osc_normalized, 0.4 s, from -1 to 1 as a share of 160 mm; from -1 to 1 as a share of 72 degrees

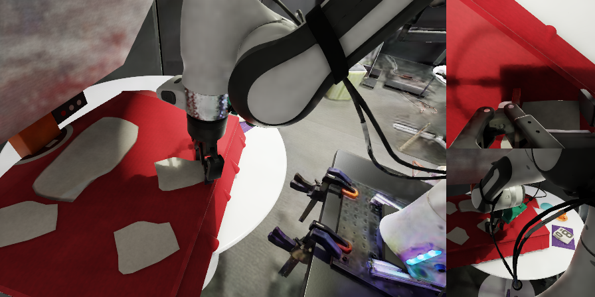R 493 156 140, 0 0 -100, -76 65 0, 62. Camera 327 446 526, 29 -67 -69, -87 -48 10

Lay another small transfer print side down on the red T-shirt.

[0.000, 0.004, -0.104, 0.000, 0.000, 0.000, -0.25]
